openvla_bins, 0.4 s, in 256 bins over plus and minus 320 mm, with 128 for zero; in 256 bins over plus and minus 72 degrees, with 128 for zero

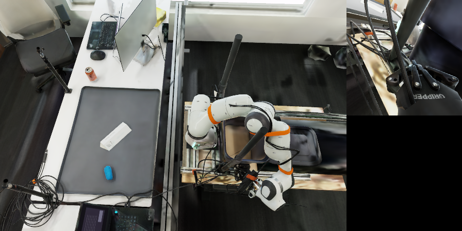R 387 316 1409, -51 -48 71, 64 -76 -6, 0. Camera 1463, 0 -46 -89

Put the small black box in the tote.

131 131 132 128 128 128 1
